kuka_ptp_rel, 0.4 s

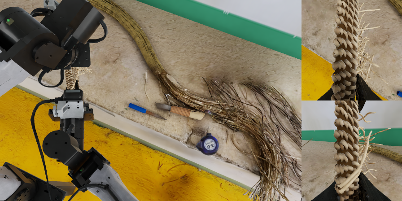R joints 74 147 110 37 45 11, 299 285 161, 88 47 0, 46 -87 -18, 14. L joints -16 93 96 -75 -28 -39, 354 301 235, 39 38 -84, 49 -86 -16, 14. Camera 153 2 749, 30 13 -94, 40 -92 0

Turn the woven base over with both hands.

R: PTP_REL {A1 -0.03, A2 0.00, A3 0.00, A4 0.11, A5 0.09, A6 -0.16}
R: GRIP(0.0)
L: PTP_REL {A1 -0.20, A2 0.07, A3 0.07, A4 -0.07, A5 -0.34, A6 -0.17}
L: GRIP(0.0)
